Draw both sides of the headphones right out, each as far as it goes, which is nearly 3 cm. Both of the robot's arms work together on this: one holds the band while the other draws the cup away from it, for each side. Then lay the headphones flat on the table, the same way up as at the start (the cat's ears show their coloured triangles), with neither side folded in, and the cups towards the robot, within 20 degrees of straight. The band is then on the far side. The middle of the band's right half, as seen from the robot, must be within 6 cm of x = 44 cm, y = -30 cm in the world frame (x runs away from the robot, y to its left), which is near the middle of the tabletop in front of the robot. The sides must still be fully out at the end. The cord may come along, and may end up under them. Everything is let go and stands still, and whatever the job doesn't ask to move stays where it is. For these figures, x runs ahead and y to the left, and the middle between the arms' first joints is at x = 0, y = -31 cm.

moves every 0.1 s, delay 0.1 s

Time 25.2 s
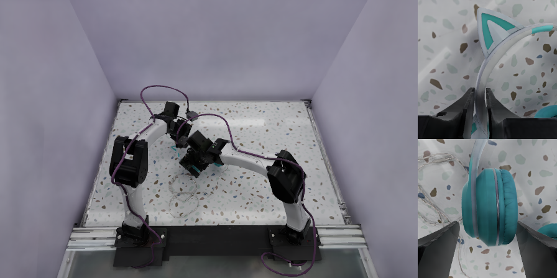C556 R488721358456586526551500586075 L475725394543584532574487433014

R487499511503499504500
R488497510503499504500
R490495509503499504500
R491493508503499504500
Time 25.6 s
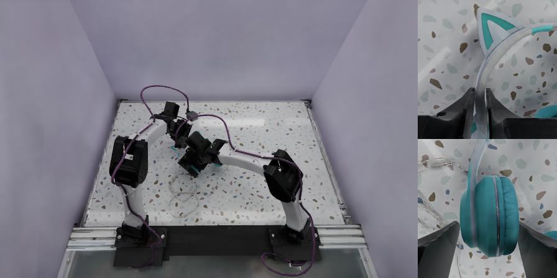C556 R487723359456586526551500586075 L475725394543584532574487433014

R492492508503499504500
R492492507503499504500
R492492507503499504500
R493493507503500504500
R495495505502500503500
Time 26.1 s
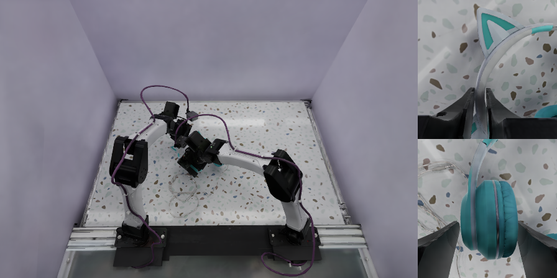C556 R485722360454585527551500586075 L475725394543584532574487433014

R498497503
hold
hold
hold
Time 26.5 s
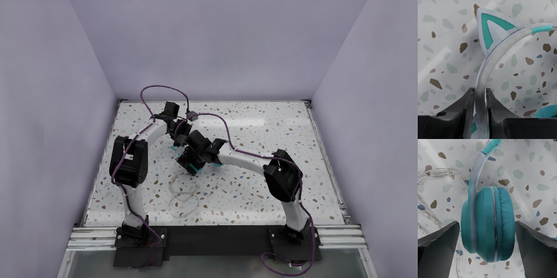C556 R484721361452583528551500586075 L475725394543584532574487433014

hold
hold
R501500499500500500460
R501500499500500500460
R501500499500500500460
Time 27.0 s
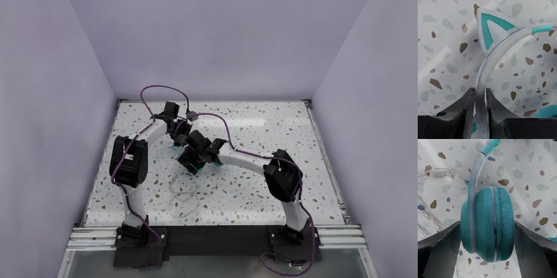C556 R484721360452583528551500586059 L475725394543584532574487433014

R501500500500500500460
R501500500500500500460
R501500500500500500460
R503500498 L499501501
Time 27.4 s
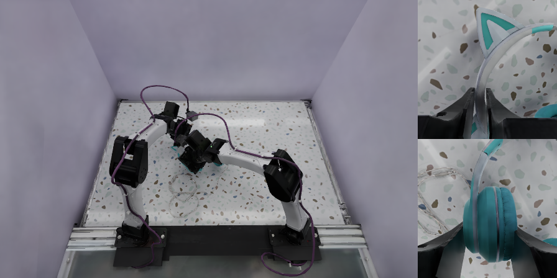C556 R484721360452583527550501586051 L475725394543584532574487433013

R505501496499500499490 L498501502501500501490
R507501494 L497501503
R509501492499500498490 L496501505502500502490
R511502490498500497490 L495501506502500502490
R511502489498500497490 L495501506
R513502487498499496490 L494501507503500502490
R515502485497499496490 L493501509503500503490
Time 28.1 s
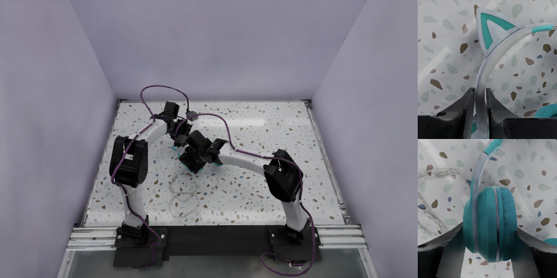C556 R484721360451583528550501586051 L475725394543584532573487433013

R516502483497499495490 L492501510504499503490
R517503481496499494490 L490502512504499504490
R519504480496499494490 L489502514505499505490
R519504481495499494490 L488502514505499505490
